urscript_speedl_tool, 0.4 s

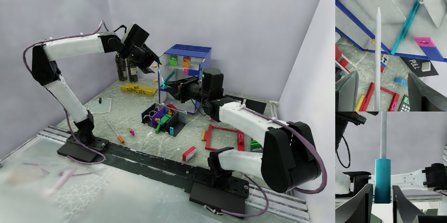R 3 332 650, -65 5 76, 2 100 -5, 15. L -60 314 816, 38 50 78, 65 -74 16, 46. Camera 627, 0 58 82, 100 0 0

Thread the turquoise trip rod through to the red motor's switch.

speedl(in_tool([-0.003, -0.002, -0.003, 0.00, 0.00, 0.00]), a=5) # right
rq_move(255) # right
speedl(in_tool([0.000, -0.002, 0.003, 0.00, 0.00, 0.02]), a=5) # left
rq_move(120) # left
